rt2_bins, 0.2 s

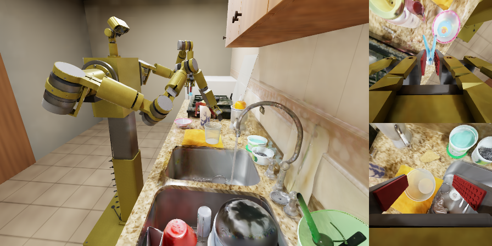R 568 51 430, 41 31 -86, 41 -90 -12, 82. L 371 469 501, -2 3 -100, -89 -46 0, 15. Camera 475 -983 763, -9 93 -34, 100 10 0

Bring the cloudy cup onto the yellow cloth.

0 134 87 106 120 143 116 1 128 128 128 128 128 128 226
